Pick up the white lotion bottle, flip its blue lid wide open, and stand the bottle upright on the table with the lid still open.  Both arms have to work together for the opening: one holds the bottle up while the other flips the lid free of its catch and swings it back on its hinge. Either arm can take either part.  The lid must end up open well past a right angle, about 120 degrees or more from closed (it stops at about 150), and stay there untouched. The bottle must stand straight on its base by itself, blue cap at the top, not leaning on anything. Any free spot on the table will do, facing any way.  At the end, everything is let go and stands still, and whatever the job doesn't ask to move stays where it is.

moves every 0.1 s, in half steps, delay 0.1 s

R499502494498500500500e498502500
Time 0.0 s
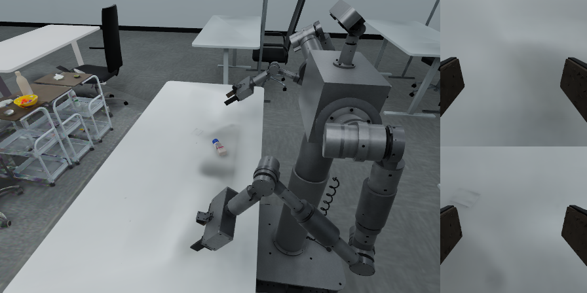C538 R510671580422561512513498599078e656649558 L482674363446583511517498599078e594666340

R493508479491498498500e491508504
R484514461483498498500e479516514
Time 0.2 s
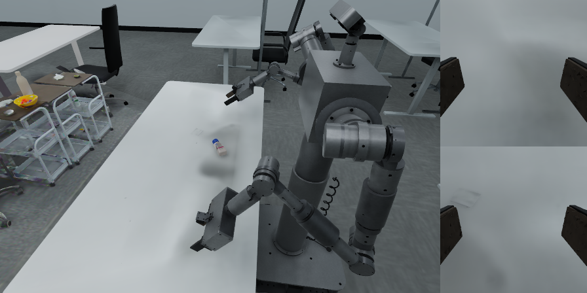C538 R509672578422562510513500599078e655650558 L482674363446583511517498599078e594666340

R476518440477498498500e471522518
R473522420471496493500e460528523
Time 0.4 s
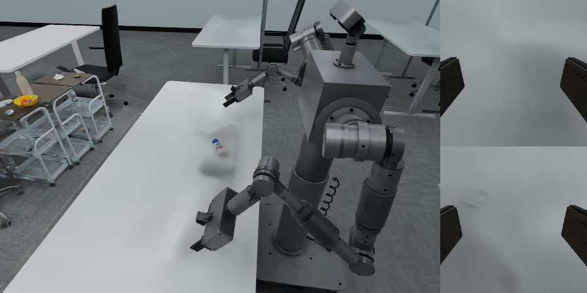C538 R508674574422563506513507599078e653652560 L482674363446583511517498599078e594666340

R472524406466494490500e447534528
R471526394466492488500e440536532
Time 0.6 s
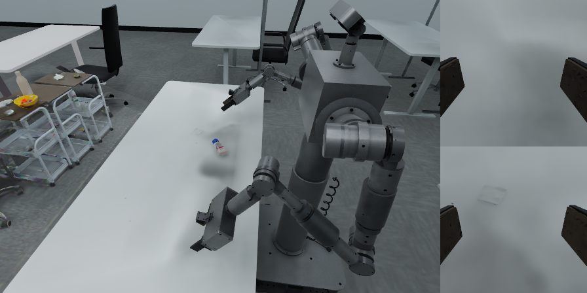C538 R505677565424565498512518598078e648655562 L482674364446583511517498599078e594666340

R472524383465492484500e430536534
R479522377464492480500e418536535
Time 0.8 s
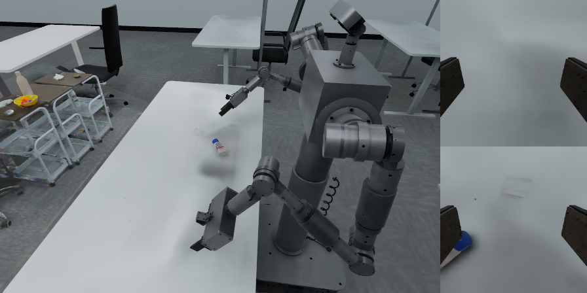C538 R501680551430569484512534593078e639660567 L482674364446583511517498599078e594666340

R484522374467492475500e408534536
R491520376472492472500e397532535
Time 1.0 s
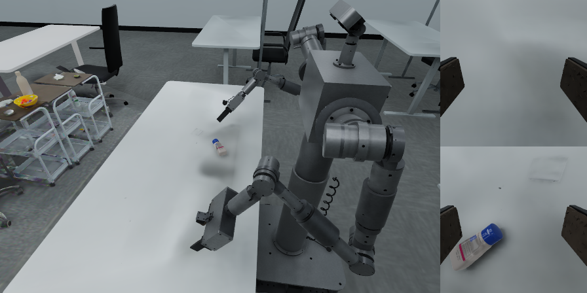C538 R499683537437573473514545588078e630664571 L482674364446583511517498599078e594666340

R498518381476494469500e391526532
R507518397483496465500e386518531
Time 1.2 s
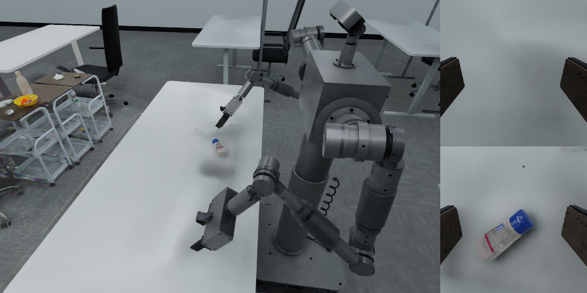C538 R499685528444576467517550585078e621666574 L482674364446583511517498599078e594666340

R511518413491496465500e379512529
R511516431497500466500e380502525
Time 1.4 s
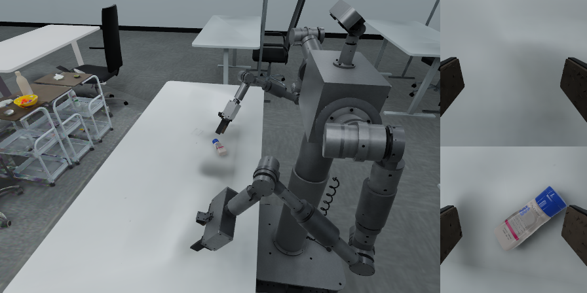C538 R500687518455581462524552582078e609668577 L482674364446583511517498599078e594666340

R512514449504504466500e377494521
R510510466510508468500e379486519
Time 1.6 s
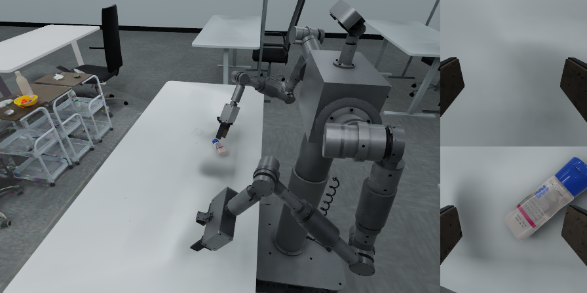C538 R501690510469587463534547581078e592667580 L482674364446583511517498599078e594666340

R506506484517512471500e382478514
R500500498521514476500e385470509
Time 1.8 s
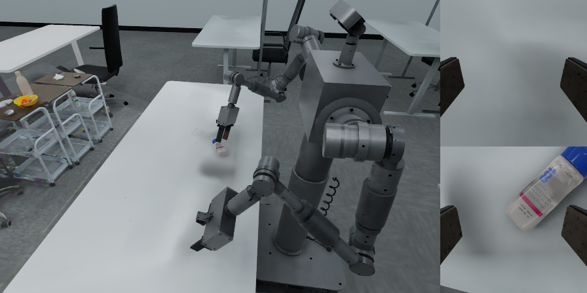C538 R502691508478593470544537582078e580665582 L482674364446583511517498599078e594666340

R495496512524516479500e395466508
R491490521525518483500e400460505
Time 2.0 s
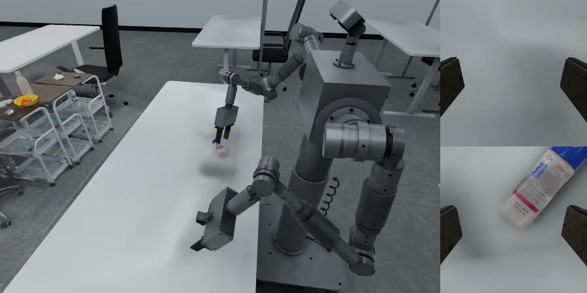C538 R502691510484597479552526581078e568662583 L482674364446583511517498599078e594666340

R486486526526520487500e412460504
R485482531525520492500e424460501
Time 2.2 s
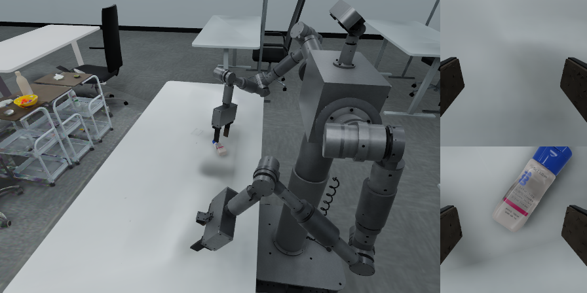C538 R500689513488599490560515579078e558657583 L482674364446583511517498599078e594666340

R481478532521520495500e434462500
R485480529519518495500e446466499
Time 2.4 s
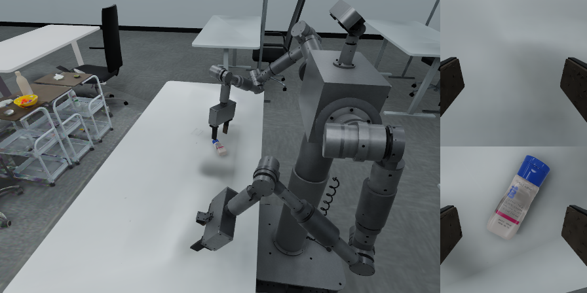C538 R498687516490599499567508574078e551653583 L482674364446583511517498599078e594666340

R487482522516514498500e458472498
R491484515510510499500e471478499
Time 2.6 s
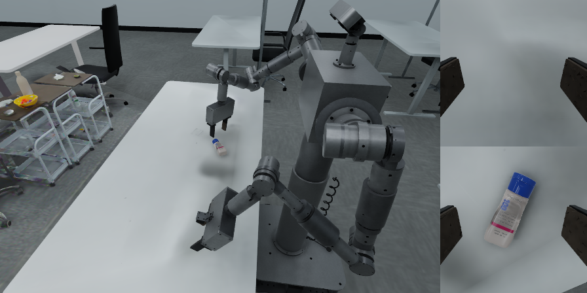C538 R497684519491599506571502570078e546650583 L482674364446583511517498599078e594666340

R498492509506504500500e485488500
Re496496499
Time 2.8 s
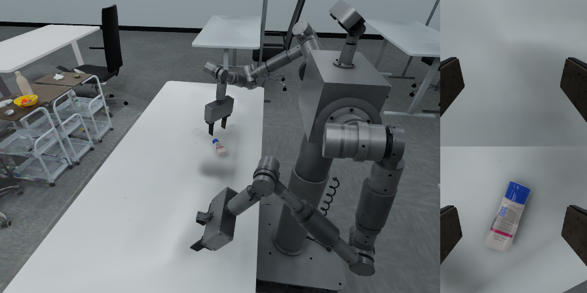C538 R496683520491599508572501569078e544648583 L482674364446583511517498599078e594666340

hold
R501504498
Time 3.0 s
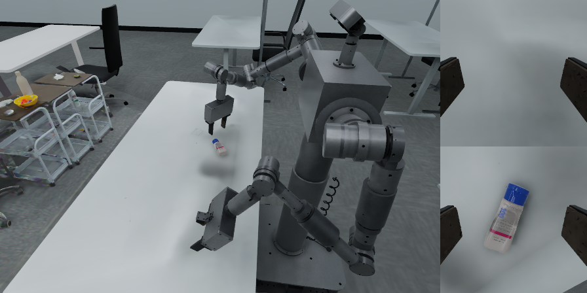C538 R496683520491599509572500569078e544648583 L482674364446583511517498599078e594666340

R501504498
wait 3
R501512498492510494500
R503524495485522489500
R503518497490516492500
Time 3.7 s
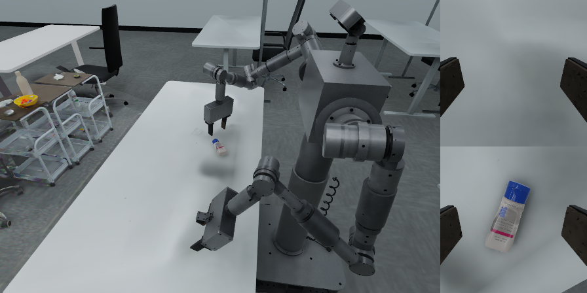C538 R496686520495600505578501563078e546650583 L482674364446583511517498599078e594666340

R503518497490512494500
R503524495487518491500
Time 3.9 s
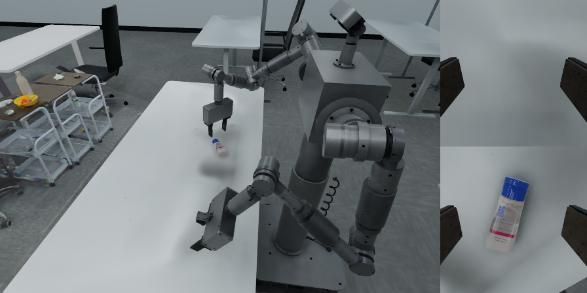C538 R496687519497600501580502560078e548651583 L482674364446583511517498599078e594666340

R501518498490512492500
R501520498492510494500
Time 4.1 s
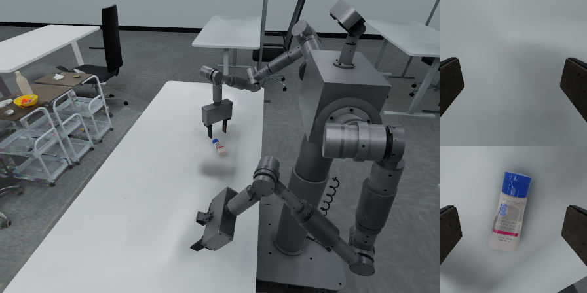C538 R497690519500600497584501555078e550652583 L482674364446583511517498599078e594666340

R503526495490514494500
R503518497493510496500
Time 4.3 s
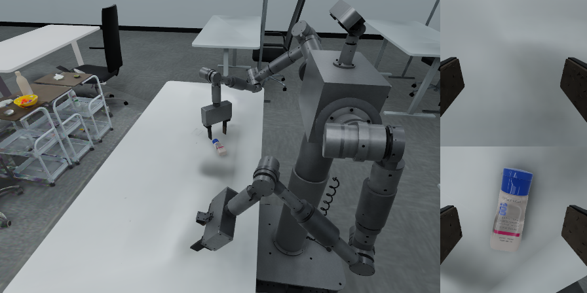C538 R497692519502600494586502551078e552654583 L482674364446583511517498599078e594666340

R501518498493510496500
R501524496492512494500
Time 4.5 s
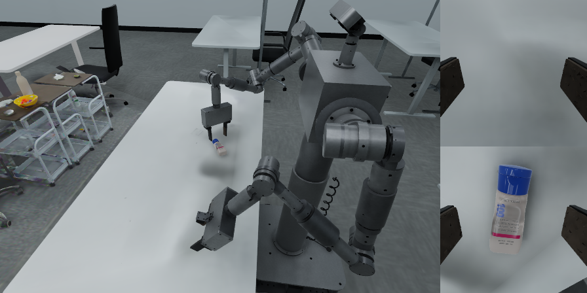C538 R497694518503600491588502548078e554655583 L482674364446583511517498599078e594666340

R502518500495508495500
R501520498495506497500
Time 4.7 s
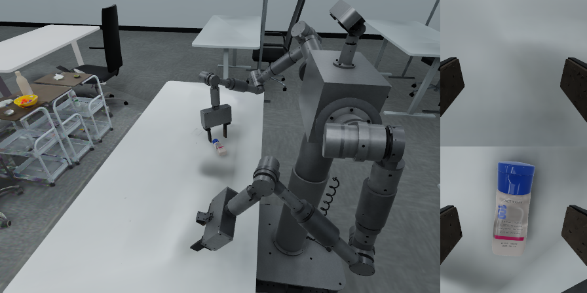C538 R497696518505599489590501545078e555656583 L482674364446583511517498599078e594666340

R501526498493508496500
R502518500495506497500
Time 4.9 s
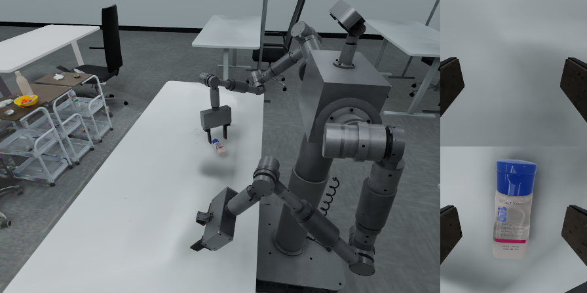C538 R497699518506599486591501542078e557657583 L482674364446583511517498599078e594666340

R500518500497504497500
R500524498497506497500
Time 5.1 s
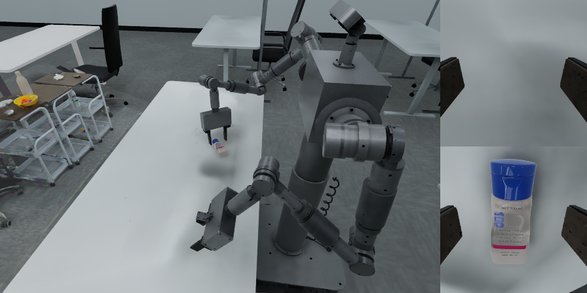C538 R497701518507599484591500541078e558657583 L482674364446583511517498599078e594666340

R501518498
R502518500500502498484
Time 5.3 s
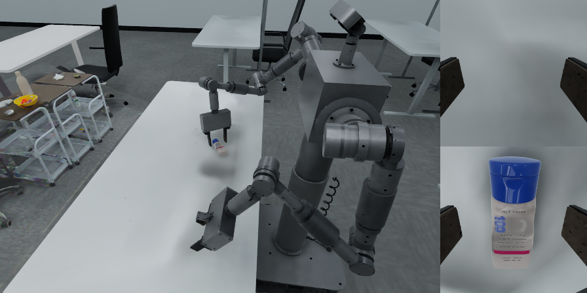C538 R497703518507598484592500539078e559658583 L482674364446583511517498599078e594666340

R500520500498502499484
R500518500498500500495
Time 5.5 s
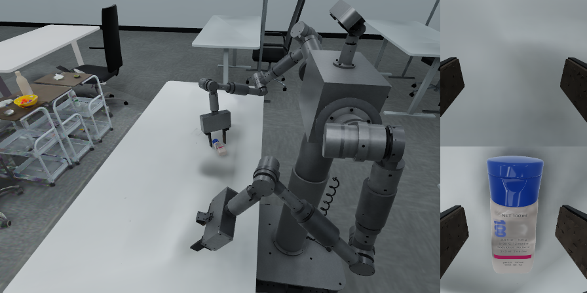C538 R497705518507598483593500538064e560658583 L482674364446583511517498599078e594666340

R502512500
R502510500500500500489
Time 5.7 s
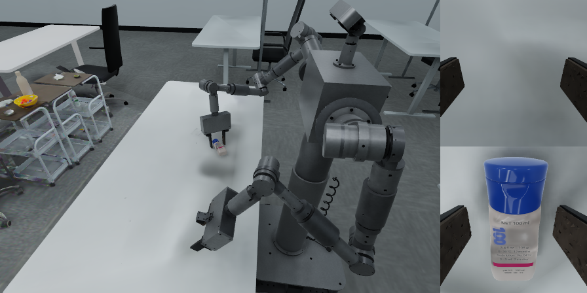C538 R497706518507598482592500538063e561659583 L482674364446583511517498599078e594666340

R500512500500500500489
R500508500500500500460
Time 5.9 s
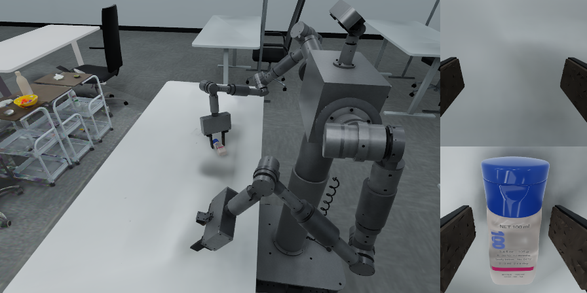C538 R497707518507598482592500538054e561659583 L482674364446583511517498599078e594666340

R500502500500500500460
R500500500500500500463
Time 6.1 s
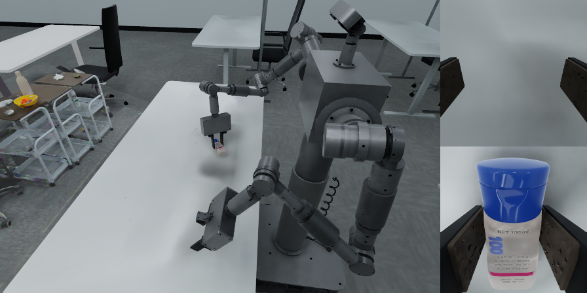C538 R497708518507598482592500538037e561659583 L482674364446583511517498599078e594666340

R500502500500500500464
R500500500500500500464
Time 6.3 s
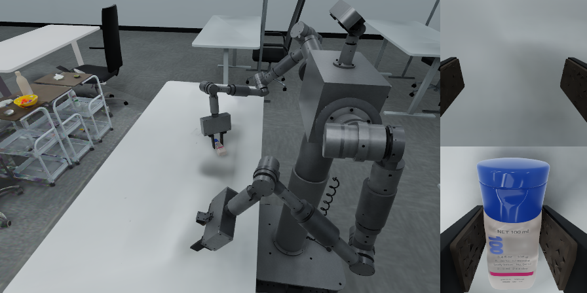C538 R497708518507598482592500538036e561659583 L482674364446583511517498599078e594666340

R500500500500500500464
R500492500
R500480500
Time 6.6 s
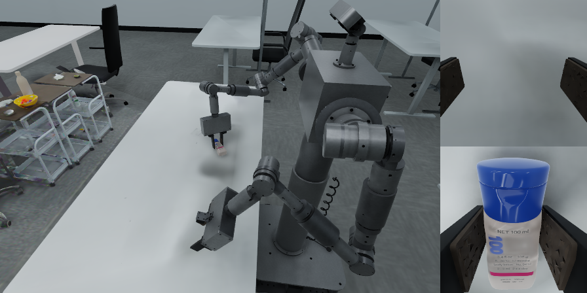C538 R497708518507598483592500538036e561659583 L482674364446583511517498599078e594666340

R500468500
R500460500
